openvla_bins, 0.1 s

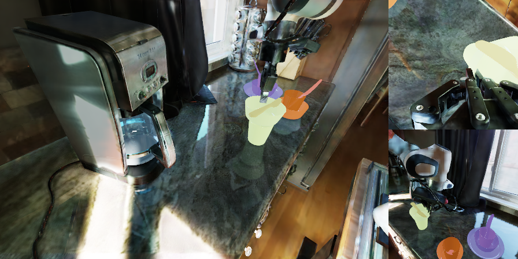R 226 -101 613, -7 92 38, -19 36 -91, 2. Camera 420, 1 -79 -61

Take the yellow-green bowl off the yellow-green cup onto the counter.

112 122 126 128 128 128 0
